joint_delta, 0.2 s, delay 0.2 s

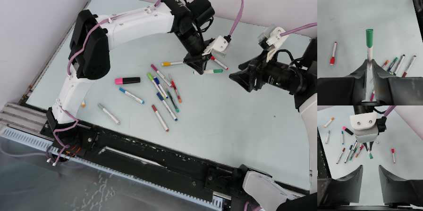R joints -3 69 55 -30 -57 -40, 297 -194 233, 43 82 -37, 89 -46 2, 43. L joints -41 132 120 -55 43 56, 335 -101 140, -21 -72 -66, -96 28 0, 11. Camera -80 -67 712, 38 12 -92, 30 -96 0

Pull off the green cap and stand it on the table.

R587536474664513531499 L506472501517547556489
